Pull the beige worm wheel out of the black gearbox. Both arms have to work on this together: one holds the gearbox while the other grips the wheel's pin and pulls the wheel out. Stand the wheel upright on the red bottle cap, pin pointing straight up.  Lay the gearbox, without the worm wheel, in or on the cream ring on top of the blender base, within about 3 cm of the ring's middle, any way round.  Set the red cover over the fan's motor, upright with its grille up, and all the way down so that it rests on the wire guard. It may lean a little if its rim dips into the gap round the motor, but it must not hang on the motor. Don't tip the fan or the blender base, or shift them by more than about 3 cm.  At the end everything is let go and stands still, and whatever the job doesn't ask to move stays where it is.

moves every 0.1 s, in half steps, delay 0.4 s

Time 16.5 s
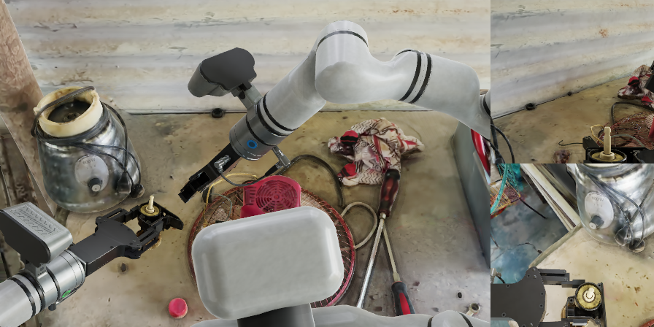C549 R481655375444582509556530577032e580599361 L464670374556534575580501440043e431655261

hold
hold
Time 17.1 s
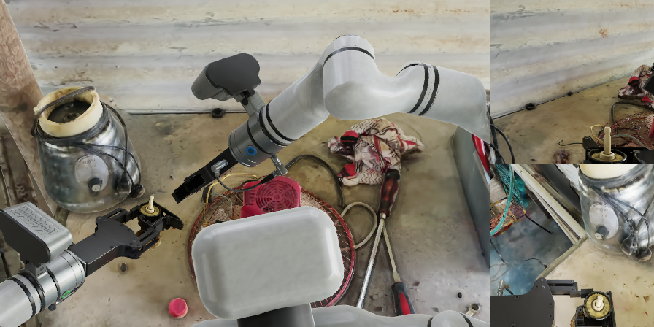C549 R478655374439578511556534575031e581602361 L464670374556534575580501440043e431655261

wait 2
R478512505
R457522511
R447528510500500500495
R447528510500500502495
R458526505
R470524504
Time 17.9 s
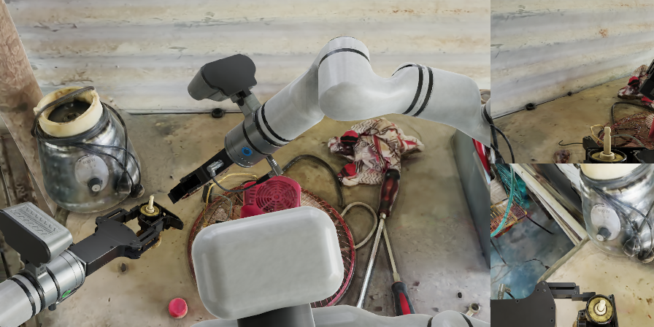C549 R476656375439578511557534575031e579603361 L464670374556534575580501440043e431655261

R476524503
R478526503
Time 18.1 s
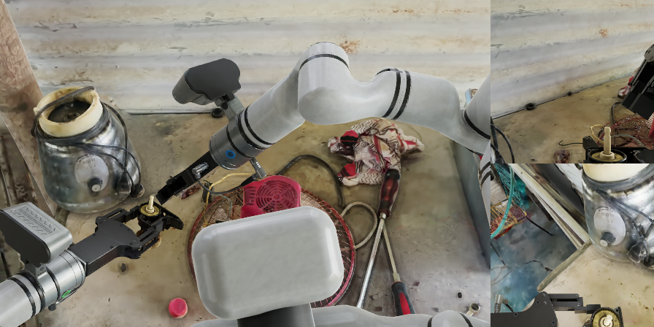C549 R471659376438578511557534575028e574604362 L464670374556534575580501440043e431655261

R486516500502498498473
R494506499502498498473
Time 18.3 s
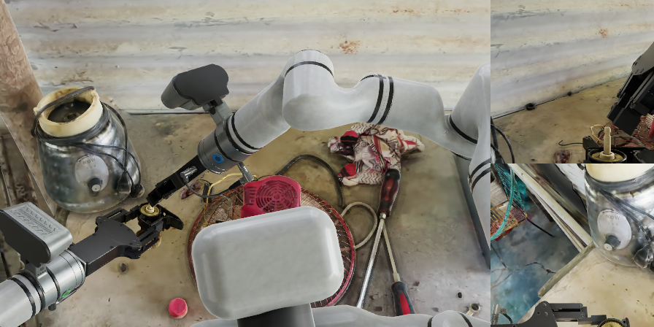C549 R466662377438578511557535575026e571606362 L464670374556534575580501440043e431655261

R498500500502500500485
hold
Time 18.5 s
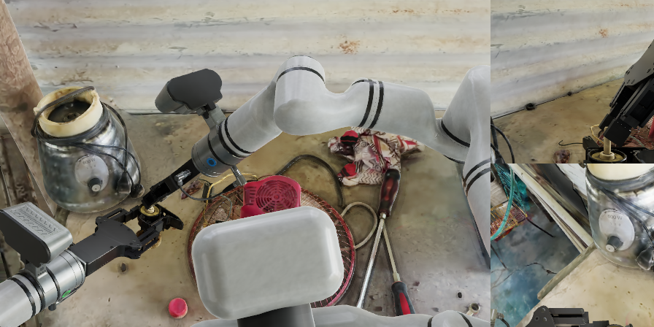C549 R465664377438578511557535575026e569607362 L464670374556534575580501440043e431655261

hold
hold
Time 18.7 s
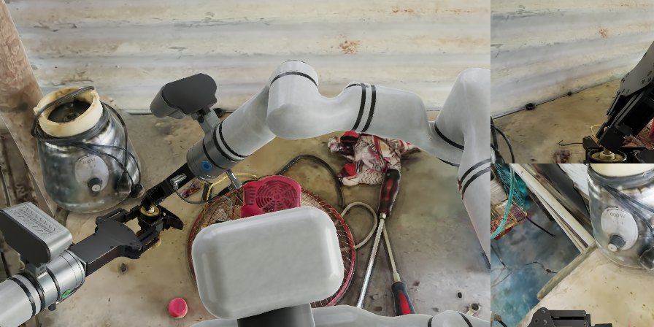C549 R463665377438578511556534575005e568608362 L464670374556534575580501440043e431655261

R502492502
R505484505
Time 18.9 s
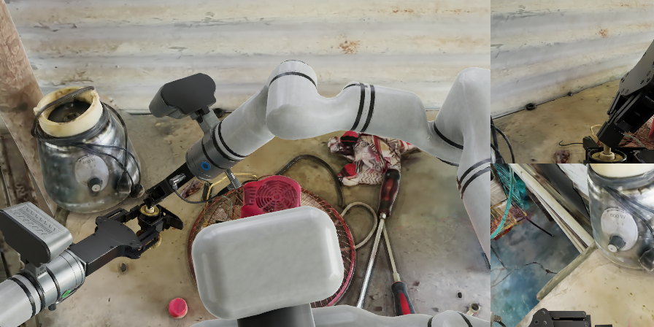C549 R463665377438578511557534575005e568608362 L464670374556534575580501440043e431655261

R507476507
R505472509
